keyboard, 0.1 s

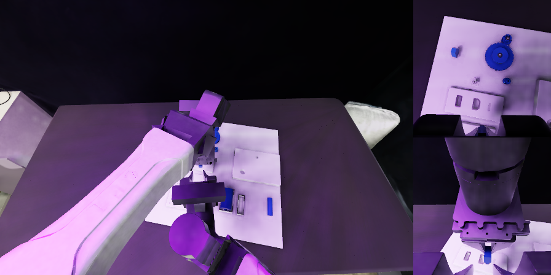R -22 457 161, -8 17 98, 100 2 8, 27. L -18 466 207, 0 89 45, 100 0 0, 9. Camera 554, 0 85 52, 100 0 0

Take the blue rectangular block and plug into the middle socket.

R> d9 r1 w1 k3 q3 l1 L> a2 f1 w6 k2 e2 l1 x9
